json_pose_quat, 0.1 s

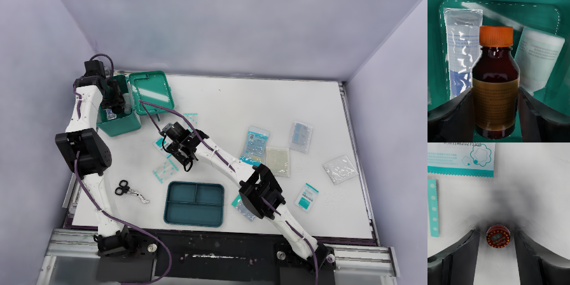R 344 132 17, 24 30 -92, 79 -62 0, 38. L 550 460 57, 42 20 -88, 42 -91 -1, 44. Camera 49 10 866, 39 2 -92, 5 -100 0
{"right": {"position": [0.344, 0.132, 0.017], "rotation": [0.085, -0.881, -0.429, -0.179], "gripper": 0.038}, "left": {"position": [0.550, 0.460, 0.057], "rotation": [0.056, -0.947, -0.209, -0.235], "gripper": 0.044}}

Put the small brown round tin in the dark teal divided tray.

{"right": {"position": [0.343, 0.131, 0.010], "rotation": [0.083, -0.883, -0.429, -0.173], "gripper": 0.032}, "left": {"gripper": 0.000}}
